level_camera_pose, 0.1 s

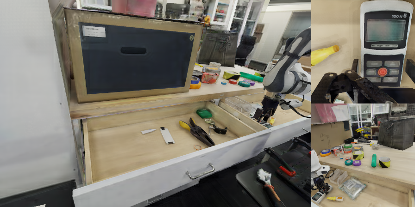R 638 439 703, 0 100 -1, -91 -1 -42, 72. Camera 311, 5 47 88, 100 -10 0
R660610426500600499409499458072

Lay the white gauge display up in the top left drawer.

R660611426500600500409500458031
